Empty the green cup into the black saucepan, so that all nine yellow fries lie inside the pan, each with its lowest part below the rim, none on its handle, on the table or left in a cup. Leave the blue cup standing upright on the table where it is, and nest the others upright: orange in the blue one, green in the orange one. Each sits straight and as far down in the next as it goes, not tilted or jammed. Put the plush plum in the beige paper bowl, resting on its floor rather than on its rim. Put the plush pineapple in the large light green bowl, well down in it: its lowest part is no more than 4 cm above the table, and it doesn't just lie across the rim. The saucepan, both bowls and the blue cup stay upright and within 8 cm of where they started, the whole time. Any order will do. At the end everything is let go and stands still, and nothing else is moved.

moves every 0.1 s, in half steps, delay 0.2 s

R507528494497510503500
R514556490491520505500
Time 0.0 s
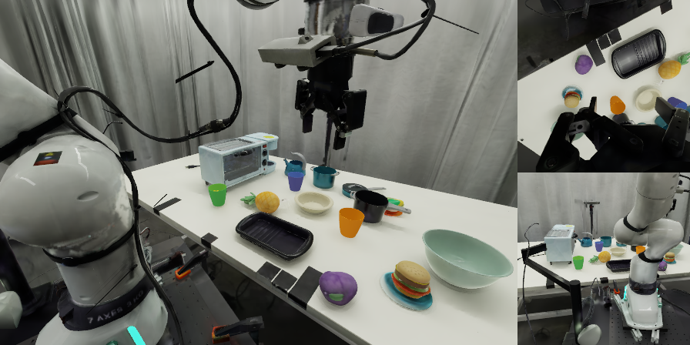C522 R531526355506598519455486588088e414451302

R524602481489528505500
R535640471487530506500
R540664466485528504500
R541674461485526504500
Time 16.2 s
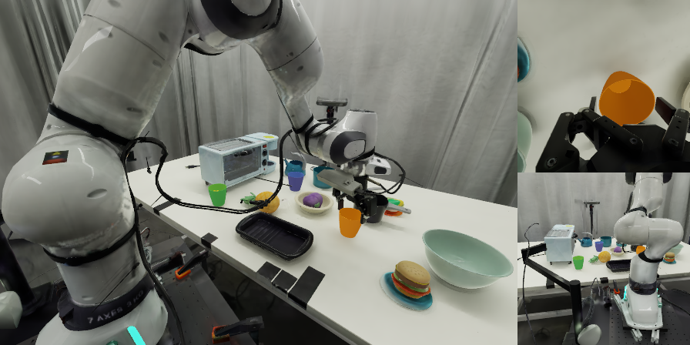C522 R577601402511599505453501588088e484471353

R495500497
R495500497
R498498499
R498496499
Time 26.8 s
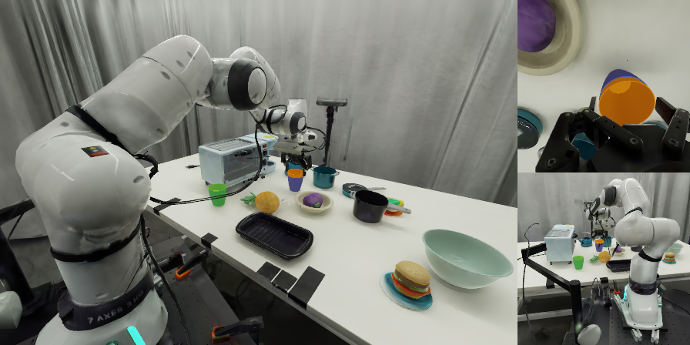C522 R543598488507599509421500561088e478497383

R499498496
R498498494
R498500494
R496500495
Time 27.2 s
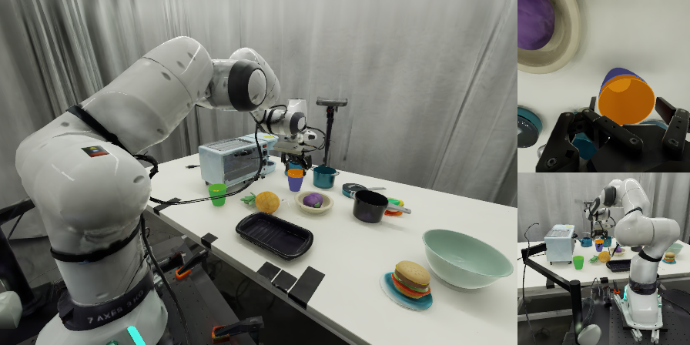C522 R544598488508599509421500561088e478498384

R496500495
R496500495
R496500495
R496500495
R497498497
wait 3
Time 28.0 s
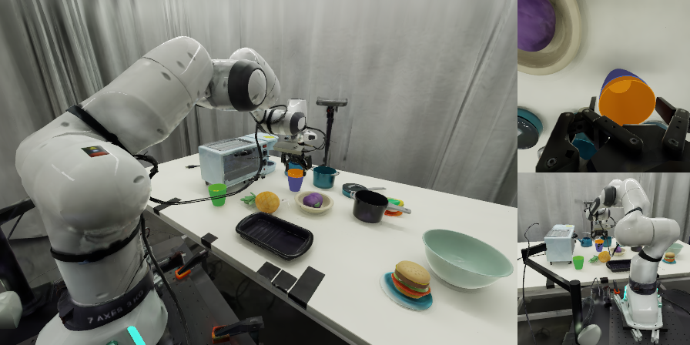C522 R543598488507599509421500561088e478497383

hold
R499474498
R499450498
R481430491498504507500
R460420484493510512500
R412432463484522530500
R372450447477532542500
R344472436471540552500
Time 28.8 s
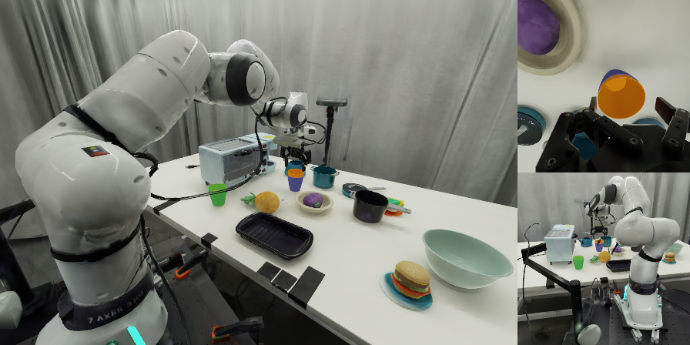C522 R539589486501600505423498563088e477494382

R334486429470544554500
R330498424467548557500
R331504419467548557500
R332504415467548557500
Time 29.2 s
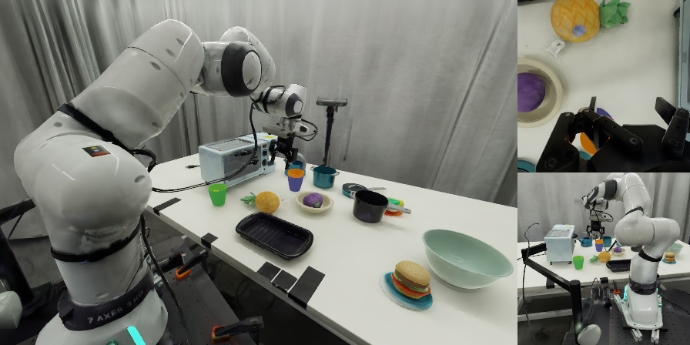C522 R515585477473596493438489578088e475489381

R334502414467550557500
R333500411465550558500
R332500409464550556500
R342500412465546554500
